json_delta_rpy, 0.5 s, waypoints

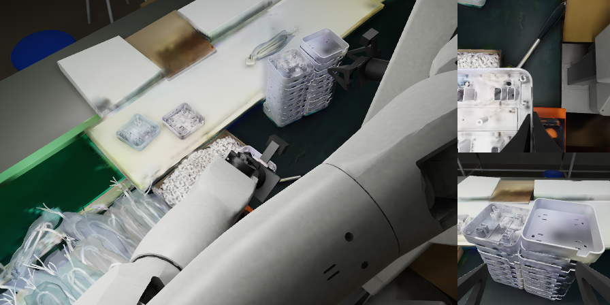R 361 -241 240, 94 1 -35, 1 -100 0, 89. L 280 154 166, 4 -55 -83, -100 -5 -2, 2. Camera -11 562 980, 41 -40 -82, -70 -71 0

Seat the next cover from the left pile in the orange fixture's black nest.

{"right": {"position": {"x": 0.7, "y": 2.1, "z": 1.2}}, "left": {"position": {"x": -81.9, "y": 93.8, "z": -69.1}, "rotation": {"roll": 2.5, "pitch": 1.1, "yaw": -3.4}, "grip": 0.00}}
